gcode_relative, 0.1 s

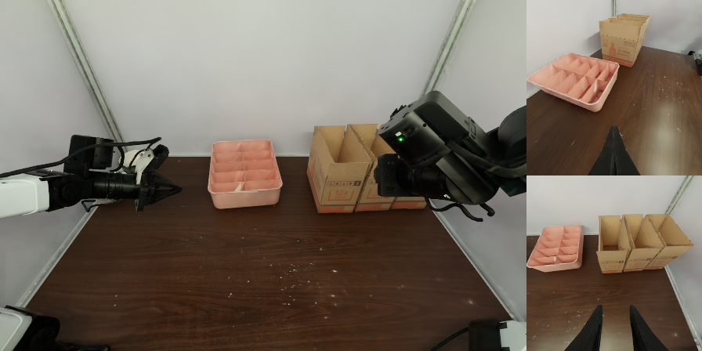R 238 -239 301, 79 -3 -61, 0 -100 4, 34. L 317 212 180, 42 -79 -44, -88 -48 2, 0. Camera -113 -14 582, 77 2 -64, 2 -100 0

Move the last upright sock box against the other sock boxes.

T1 G91 G1 X0.0 Y0.0 Z0.0 A0.0 B0.0 C0.0 S35.1
